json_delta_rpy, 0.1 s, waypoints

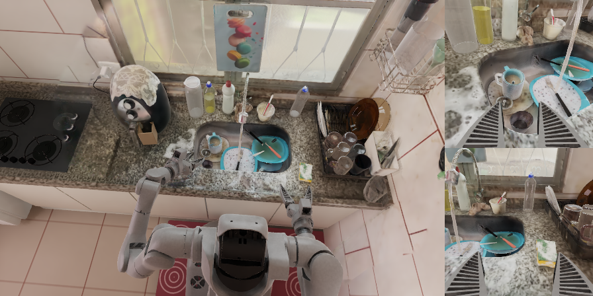R 332 -265 272, 92 -1 -39, 0 -100 0, 119. L 488 216 210, 67 -41 -62, -45 -89 11, 59. Camera -115 49 1420, 48 3 -88, 7 -100 1

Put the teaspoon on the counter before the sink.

{"left": {"position": {"x": 33.4, "y": -8.5, "z": -11.4}, "rotation": {"roll": 0.8, "pitch": -0.1, "yaw": -0.2}, "grip": 0.41}}
